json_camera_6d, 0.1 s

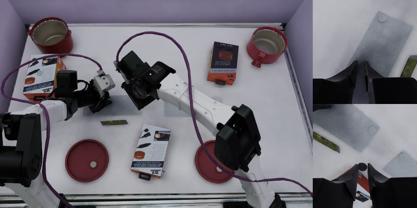R -54 -3 848, -28 12 95, 78 -55 30, 18. L -179 -17 920, 69 -16 71, 51 80 -32, 16. Camera 854, 2 -42 -91
{"right": {"position": [-0.054, -0.003, 0.848], "rotation": [-0.555, -0.829, -0.059, 0.783, -0.546, 0.297], "gripper": 0.018}, "left": {"position": [-0.179, -0.017, 0.920], "rotation": [0.510, -0.582, -0.633, 0.515, 0.796, -0.317], "gripper": 0.016}}

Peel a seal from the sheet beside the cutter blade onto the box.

{"right": {"position": [-0.037, 0.050, 0.794], "rotation": [-0.651, -0.751, -0.112, 0.689, -0.647, 0.327], "gripper": 0.011}, "left": {"position": [-0.170, -0.029, 0.891], "rotation": [0.480, -0.603, -0.637, 0.503, 0.784, -0.363], "gripper": 0.015}}
